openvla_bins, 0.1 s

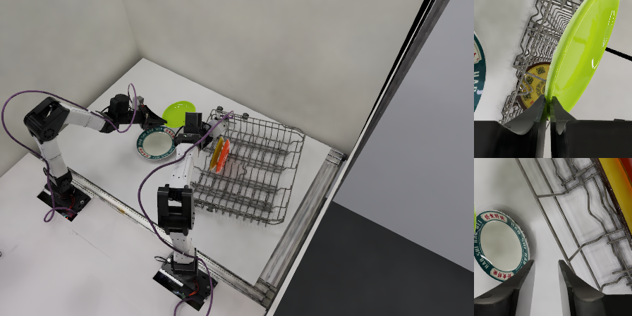R -157 -61 1308, 11 -13 98, 63 78 3, 23. L -316 -156 1432, 85 -8 52, 30 -74 -61, 5. Camera 1257, 0 -53 -85

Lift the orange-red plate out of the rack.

130 132 128 126 136 124 73 120 125 134 129 124 127 0
